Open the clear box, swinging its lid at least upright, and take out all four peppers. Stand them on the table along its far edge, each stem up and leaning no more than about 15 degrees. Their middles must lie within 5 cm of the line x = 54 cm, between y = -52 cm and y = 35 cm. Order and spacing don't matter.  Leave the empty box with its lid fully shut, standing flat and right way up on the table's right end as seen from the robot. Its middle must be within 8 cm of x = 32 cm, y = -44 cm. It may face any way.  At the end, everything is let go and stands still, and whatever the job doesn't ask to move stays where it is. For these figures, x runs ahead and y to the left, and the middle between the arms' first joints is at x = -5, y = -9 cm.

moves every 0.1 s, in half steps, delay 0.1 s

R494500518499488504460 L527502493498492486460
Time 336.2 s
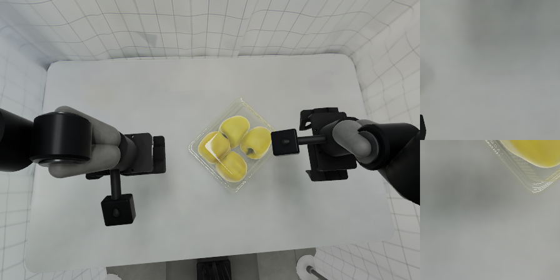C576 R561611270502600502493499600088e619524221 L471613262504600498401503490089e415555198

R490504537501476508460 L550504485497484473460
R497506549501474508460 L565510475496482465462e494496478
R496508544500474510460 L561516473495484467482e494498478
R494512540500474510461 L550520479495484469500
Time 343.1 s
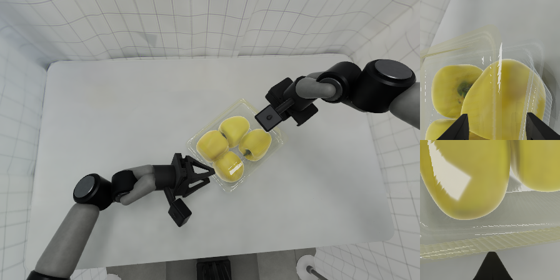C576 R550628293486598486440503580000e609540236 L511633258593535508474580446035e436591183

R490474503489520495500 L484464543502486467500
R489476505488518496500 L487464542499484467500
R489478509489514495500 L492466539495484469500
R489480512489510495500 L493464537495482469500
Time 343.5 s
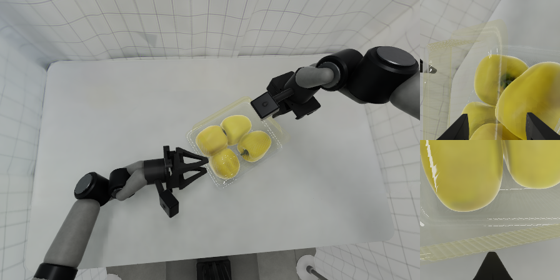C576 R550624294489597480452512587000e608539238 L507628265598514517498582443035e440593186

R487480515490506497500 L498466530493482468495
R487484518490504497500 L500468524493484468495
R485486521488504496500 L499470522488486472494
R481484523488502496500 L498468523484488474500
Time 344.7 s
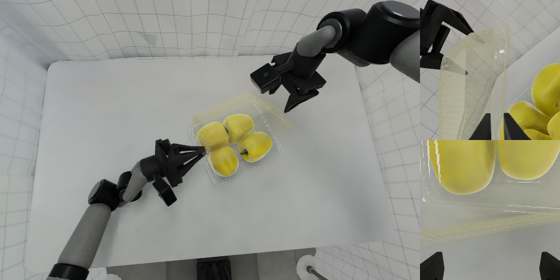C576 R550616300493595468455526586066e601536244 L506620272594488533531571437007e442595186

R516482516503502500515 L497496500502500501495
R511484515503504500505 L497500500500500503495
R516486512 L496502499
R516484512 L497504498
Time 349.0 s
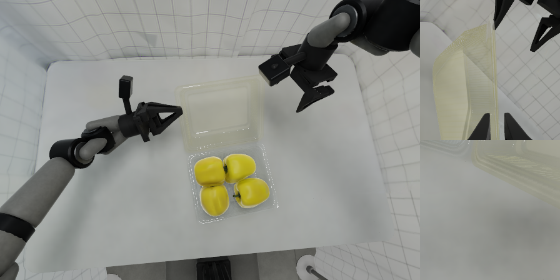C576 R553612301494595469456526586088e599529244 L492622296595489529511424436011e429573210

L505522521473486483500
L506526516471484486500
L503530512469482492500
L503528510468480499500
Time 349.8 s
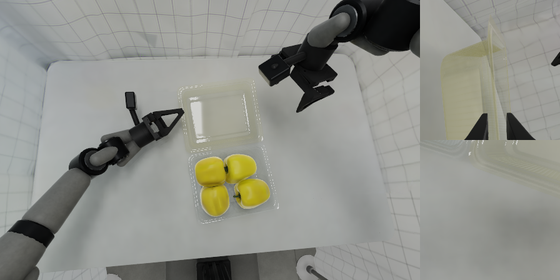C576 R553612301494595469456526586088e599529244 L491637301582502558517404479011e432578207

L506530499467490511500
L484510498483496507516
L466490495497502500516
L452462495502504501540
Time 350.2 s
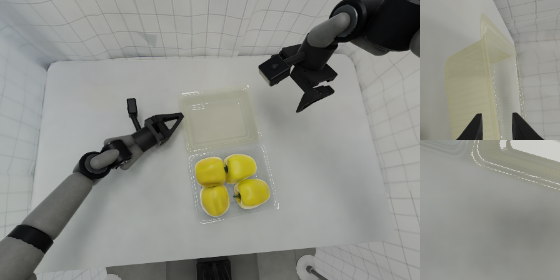C576 R553612301494595469456526586088e599529244 L489643299577518562524403498022e430577205

L453436501503502500540
L471406506504502501540
L493392507503502500531
L501428506502502501518
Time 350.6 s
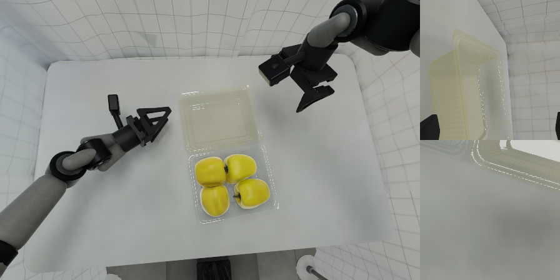C576 R553612301494595469456526586088e599529244 L482632298577517561523403498078e424570203

L495472506503500502506e489474505
L496496505
L502496501
L501488506
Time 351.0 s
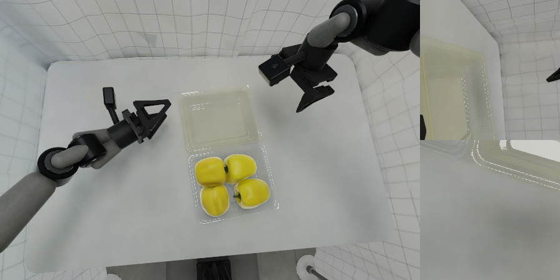C576 R553612301494595469456526586088e599529244 L482626298577517561524403497089e421565202

L502488504
L502490504
L500494503
hold
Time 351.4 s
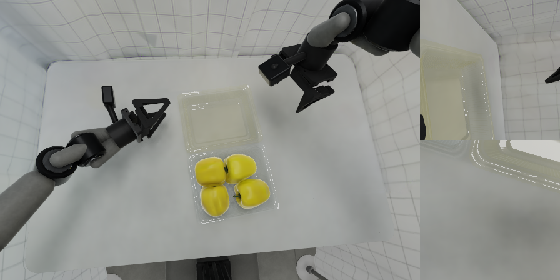C576 R553612301494595469456526586088e599529244 L482625299577517561524403497089e421564203

hold
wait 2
L503500500e499500502
L509498501503504502500e502498504
L518494503508508506500e503498507
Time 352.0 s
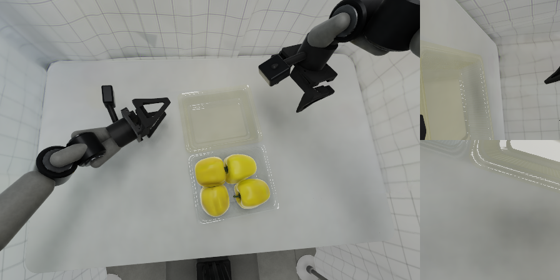C576 R553612301494595469456526586088e599529244 L482625299577517561524403496089e421564203

L529488504514512508500e503500512
L542486503519514508500e507500515
L552482503522518511500e509500519
L558476505528522513500e510498524
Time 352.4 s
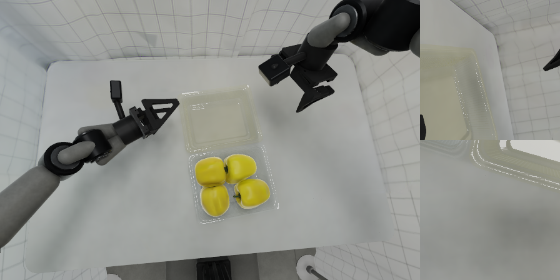C576 R553612301494595469456526586088e599529244 L488623299582516556529406484089e422563205

L565470502532526513500e512496528
L571470497535530513500e514494532
L577470492538532515500e515492533
L582468485543536516500e517490534
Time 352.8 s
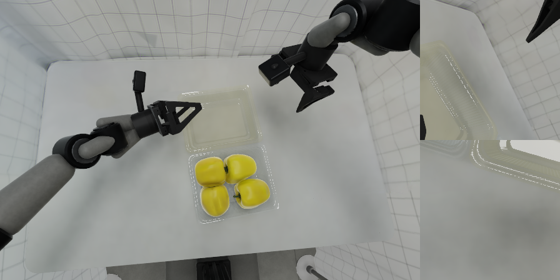C576 R553612301494595469456526586088e599529244 L501619298590513542532416457089e424562211

L588464477546542515500e519488538
L589466468546546515500e521486540
L588470457547550517500e522482541
L585476447549552518500e522478541
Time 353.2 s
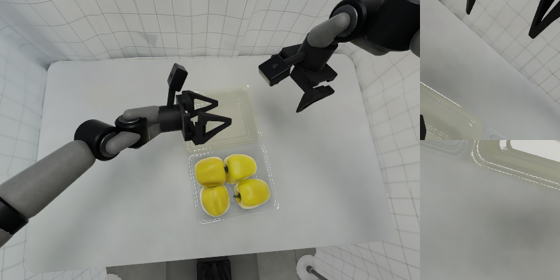C576 R553612301494595469456526586088e599529244 L519613291598515517522438425089e428559218

L576484439549556518500e524476542
L567492430549560518500e525474540
L555500426549562521500e526472539
L543510423546564521500e528470537
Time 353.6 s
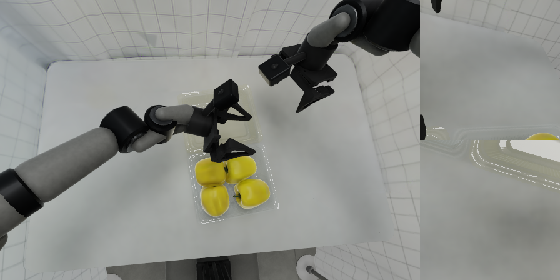C576 R553612301494595469456526586088e599529244 L533611276594528483492469405089e432554226

L528516424546566521500e529468538
L513526428545566523500e530466534
L495534435541566525500e529466531
L482536446539564525500e531466529
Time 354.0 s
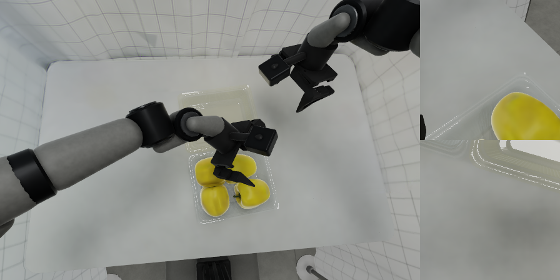C576 R553612301494595469456526586088e599529244 L537616260572552454450494414089e438548232

L471538455536562526500e529466525
L461538465536560526500e528466523
L455536477533556526500e525468520
L451530489529550525500e524470518
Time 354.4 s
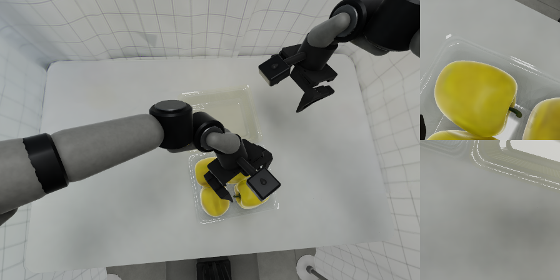C576 R553612301494595469456526586088e599529244 L529625249537575446417500444089e443541237

L451526497525544523500e524472515
L453522503522540521500e521476512
L458518507519534518500e519480511
L467512511516528516500e516484509
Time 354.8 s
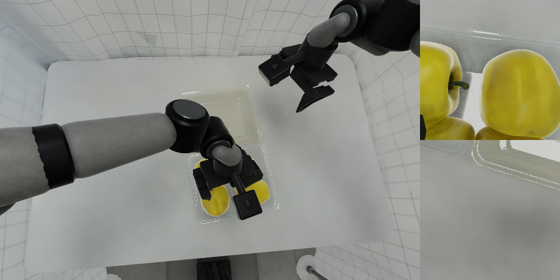C576 R553612301494595469456526586088e599529244 L518630248508588452405492471089e447536239

L476508510511520513500e513490507
L488506506508512506500e508494503
L496504502503506502500e503498502
hold
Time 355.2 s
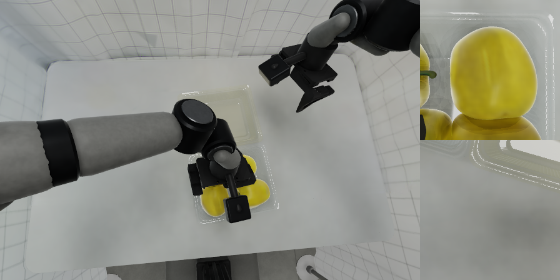C576 R553612301494595469456526586088e599529244 L514632249496590458403487481089e449534240

L505500504
L505500504
L505500504
hold
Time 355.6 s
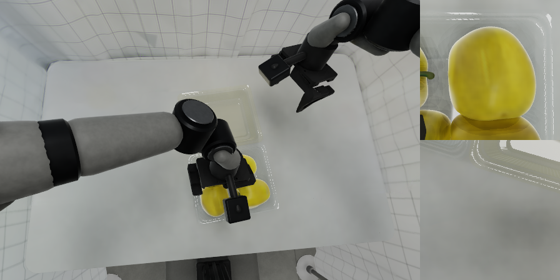C576 R553612301494595469456526586088e599529244 L514632249495590458403486482089e449534241

hold
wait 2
L499516492
L497532483
L499542477
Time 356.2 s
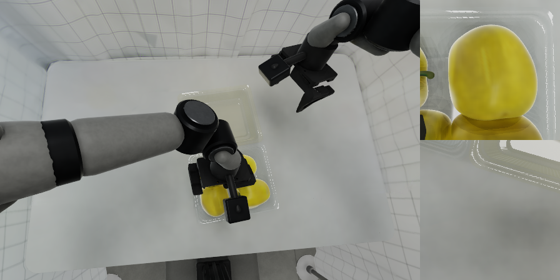C576 R553612301494595469456526586088e599529244 L514633249494591458402486483089e449535241

L499544474
L501534481
L502524487
L502516494
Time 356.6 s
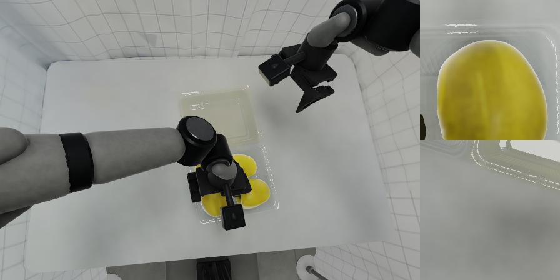C576 R553612301494595469456526586088e599529244 L513640245494591458402486484089e449539241

L501512496
L502508497500500500495
L504506498500500500495
L504504498500498500492
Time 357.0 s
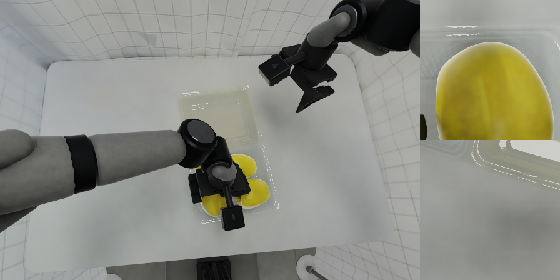C576 R553612301494595469456526586088e599529244 L513642244494591458402486484086e450540241

L501502498500498500492
L501502498500498500492
L501502498500498500492
L501502498500498500492
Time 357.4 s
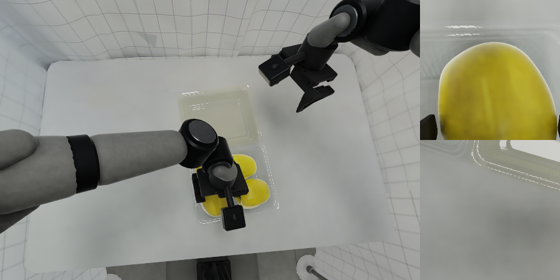C576 R553612301494595469456526586088e599529244 L514642244494591458402486484073e450540241

L501502498500500500492
L501502498501500498492
L502500497501500498492
L500500497500500500492
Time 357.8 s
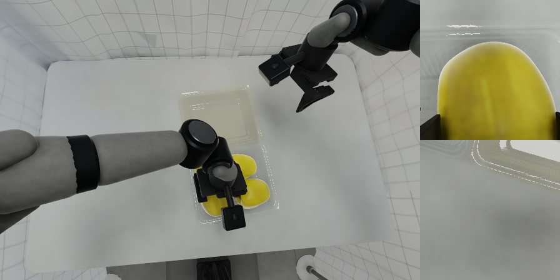C576 R553612301494595469456526586088e599529244 L514642244495591458402486483066e450540241

L497502500500500500495
L497502500500500500495
L500486497500500500506
L501474498
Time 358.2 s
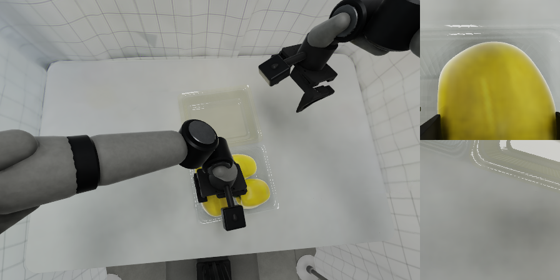C576 R553612301494595469456526586088e599529244 L514642244495591458402486483066e450539241

L498444499509500501500
L499420502518500503500
L498408503526500504500
L497412508533498506500
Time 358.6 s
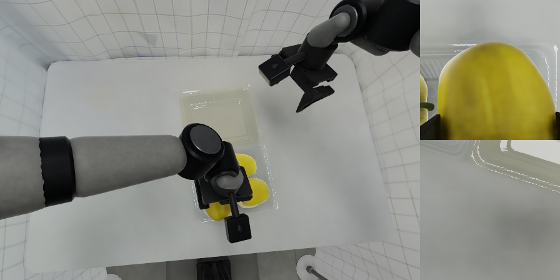C576 R553612301494595469456526586088e599529244 L514631243494594466402487482066e447530239

L495412504533500506500
L496412505533500506500
L495446506521500505500
L495480504508500503500
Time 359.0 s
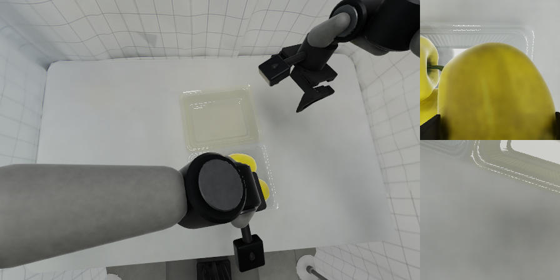C576 R553612301494595469456526586088e599529244 L515614242491599486403488479066e445515234

L494500505
L495498504
L496498505
L496498505
L499498504
L498498503
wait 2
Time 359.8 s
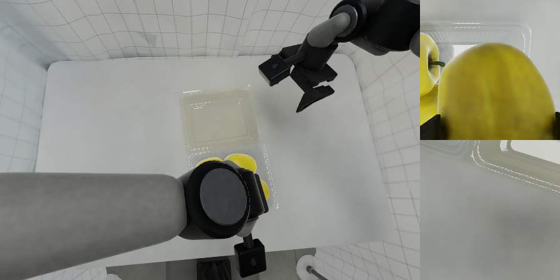C576 R553612301494595469456526586088e599529244 L514613242490599488403488479066e444513233

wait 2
L501502513503500500500e500502503
L500508544510496497500e498510503
L498514592520492492500e494520505
L493520633528490488500e491530506
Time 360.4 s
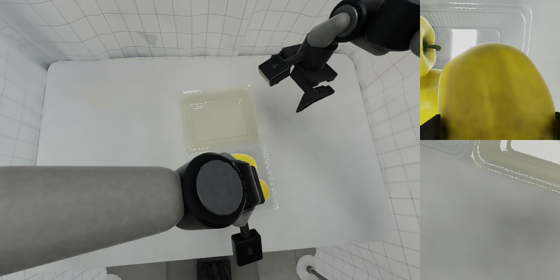C576 R553612301494595469456526586088e599529244 L513614249490599493403489476066e444514233

L475524662533486489500e488538506
L452526680539482491500e485544507
L425526687542480493500e485550504
L393530684542480500500e483554503
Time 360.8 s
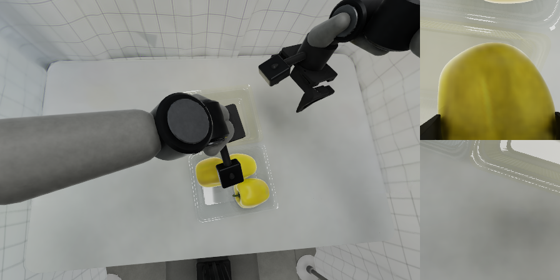C576 R553612301494595469456526586088e599529244 L506618286495598520406503465066e442522234

L360536670538480505500e484558501
L336542643533480512500e484560498
L315548611527482517500e485558494
L305554576520484520500e486556492
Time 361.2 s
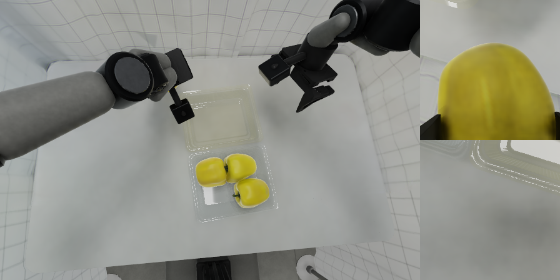C576 R553612301494595469456526586088e599529244 L474623322484587546412508453066e439532234

L305560542515484521500e487554491
L317560511509486521500e488550489
L341558489503490520500e491544489
L370550478498492516500e494536491
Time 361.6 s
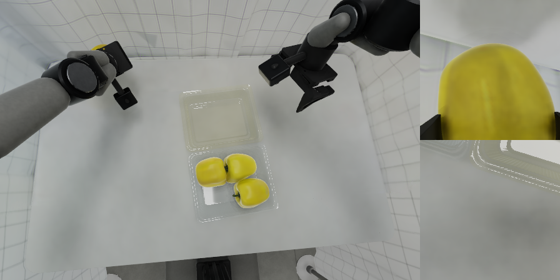C576 R553612301494595469456526586088e599529244 L434632331464577553417500444066e436542233

L406538477496494512500e496526492
L452524485498498506500e498516496
L489512495e500508497
L506504502
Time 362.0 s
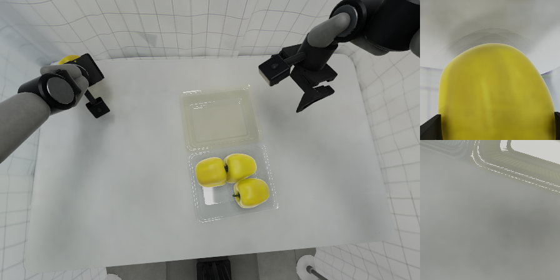C576 R553612301494595469456526586088e599529244 L416638327455574550420492441066e435546231

L509500504
L509502504
L508502503
L509500504
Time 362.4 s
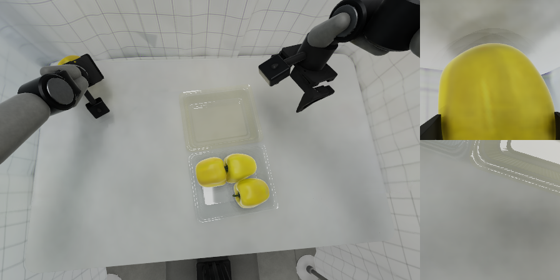C576 R553612301494595469456526586088e599529244 L416638327455574550420492441066e435547231

L507502500
L504502501
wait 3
L503510500
L500520500
L501522498
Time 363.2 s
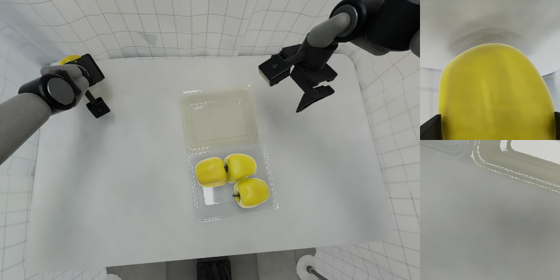C576 R553612301494595469456526586088e599529244 L416639328456574551419493441066e436547231

L501518498
L502506501500500500524
L500498503502500501524
L499498502502500501514
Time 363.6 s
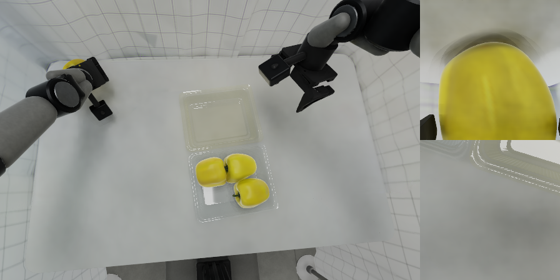C576 R553612301494595469456526586088e599529244 L417642327457575550419492442082e437549232

hold
hold
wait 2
L508474489
L519450477
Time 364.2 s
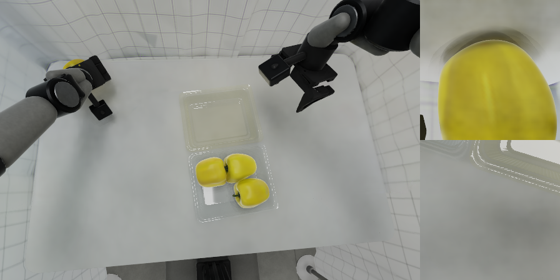C576 R553612301494595469456526586088e599529244 L417642327457574551419493442089e436548231

L516432474
L501422481
L498424482
L503428482
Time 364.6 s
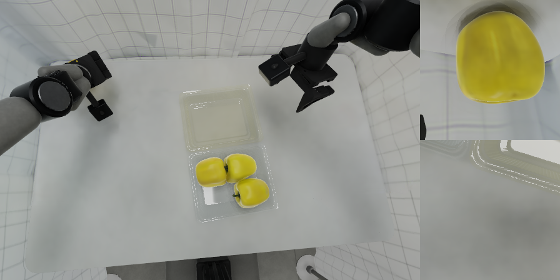C576 R553612301494595469456526586088e599529244 L422629323457574552419493442089e430539226

L500456490
L492484494
L496506492
L495508489
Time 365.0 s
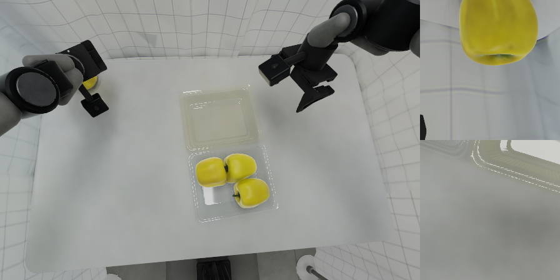C576 R553612301494595469456526586088e599529244 L423621323457573553419494442089e428533223

L497508490
L494508491
L496506492
L499504494
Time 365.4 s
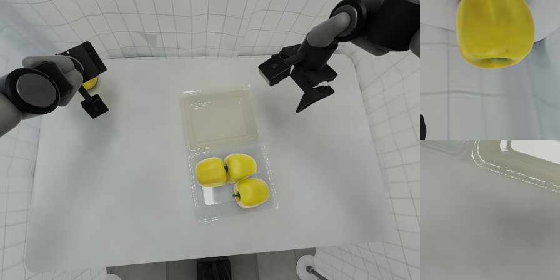C576 R553612301494595469456526586088e599529244 L423621322457574552419493442089e428533223

hold
hold
hold
L506502502500500497500e500500500
L519504504501498491500e502502501
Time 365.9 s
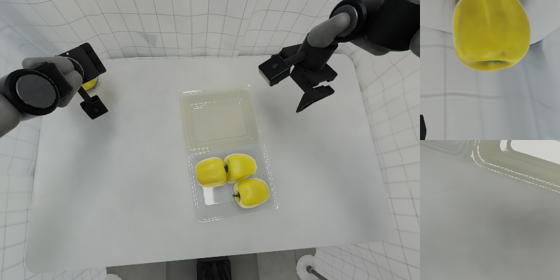C576 R553612301494595469456526586088e599529244 L422622321456574551419493441089e428533223

L541506508506498482500e502504504
L564506514510498475500e504506505
L590504518513500468500e507508507
L609508517514498461500e507512510
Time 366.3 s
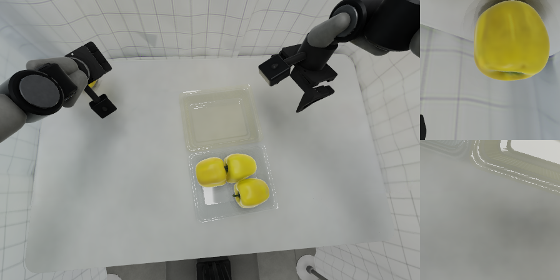C576 R553612301494595469456526586088e599529244 L429623322464577553421505438089e428534224

L616506514513494458500e507514510
L619502512514492453500e509516511
L623498510515488449500e511516513
L623496504512484449500e511516513
